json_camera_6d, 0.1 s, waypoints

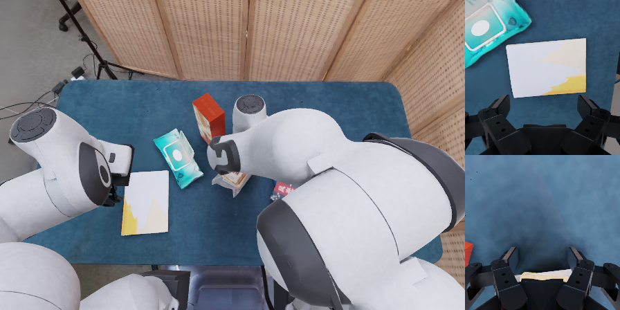R 47 4 914, 1 40 92, 86 46 -21, 64. L -306 76 686, 0 38 93, 0 93 -38, 85. Camera 862, 1 -38 -93
{"right": {"position": [0.047, 0.004, 0.914], "rotation": [0.502, -0.796, 0.338, 0.865, 0.457, -0.209], "gripper": 0.064}, "left": {"position": [-0.306, 0.076, 0.686], "rotation": [1.000, 0.003, 0.001, -0.002, 0.926, -0.377], "gripper": 0.085}}

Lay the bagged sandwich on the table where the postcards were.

{"right": {"position": [0.016, 0.053, 0.883], "rotation": [0.420, -0.839, 0.346, 0.908, 0.393, -0.147], "gripper": 0.064}, "left": {"position": [-0.306, 0.076, 0.686], "rotation": [1.000, 0.009, 0.004, -0.006, 0.926, -0.378], "gripper": 0.085}}
